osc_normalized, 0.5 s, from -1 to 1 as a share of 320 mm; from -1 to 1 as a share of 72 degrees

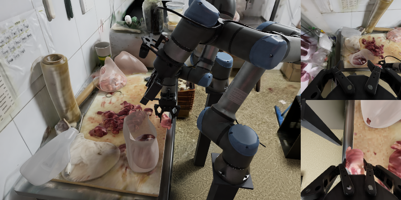R 316 88 42, -2 30 -95, 100 7 0, 56. L 375 386 442, 49 0 -87, -2 -100 -2, 88. Camera 275 928 861, 12 -77 -62, -99 -15 0

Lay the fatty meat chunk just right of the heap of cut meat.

[0.000, 0.002, 0.191, 0.000, 0.000, 0.000, 0.64, 0.000, 0.000, 0.000, 0.000, 0.000, 0.000, -1.00]
